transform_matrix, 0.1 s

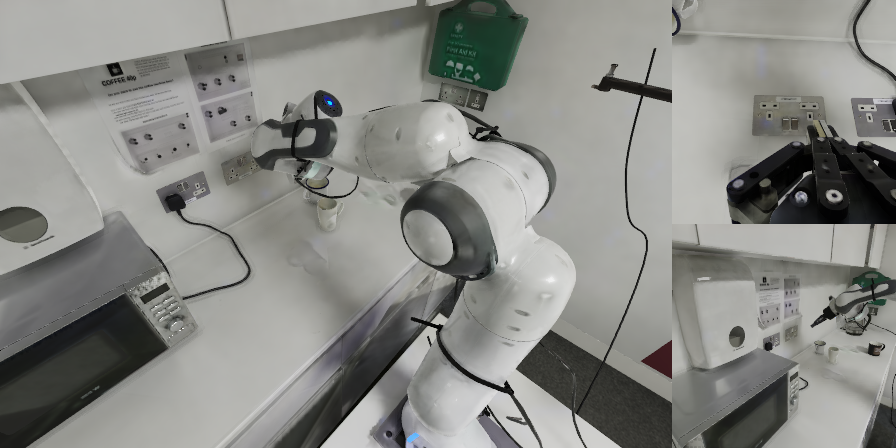R 702 -71 293, 72 10 -68, -12 99 2, 0. Camera -16 332 770, 54 -51 -67, -70 -72 -1
matrix: -0.680 -0.117 0.724 0.702 -0.066 0.993 0.098 -0.071 -0.730 0.019 -0.683 0.293; gripper: 0.000

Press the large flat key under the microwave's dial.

matrix: -0.692 -0.127 0.711 0.683 -0.085 0.992 0.094 -0.073 -0.717 0.005 -0.697 0.289
